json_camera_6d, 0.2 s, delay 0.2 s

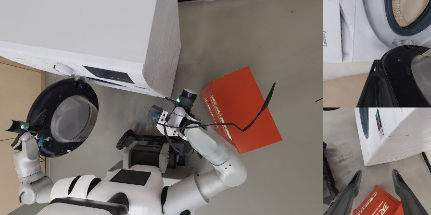R 10 -13 474, -44 -44 78, 35 -89 -30, 41. L -502 18 608, 28 -89 35, 32 43 84, 0. Camera 1236, -16 0 -99
{"right": {"position": [0.010, -0.013, 0.474], "rotation": [-0.824, -0.143, -0.548, 0.351, -0.888, -0.296], "gripper": 0.041}, "left": {"position": [-0.502, 0.018, 0.608], "rotation": [0.903, 0.127, -0.409, 0.322, 0.429, 0.844], "gripper": 0.000}}

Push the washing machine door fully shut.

{"right": {"position": [0.010, -0.013, 0.474], "rotation": [-0.824, -0.143, -0.548, 0.351, -0.888, -0.296], "gripper": 0.041}, "left": {"position": [-0.599, 0.070, 0.590], "rotation": [0.979, -0.042, -0.200, 0.200, 0.403, 0.893], "gripper": 0.000}}
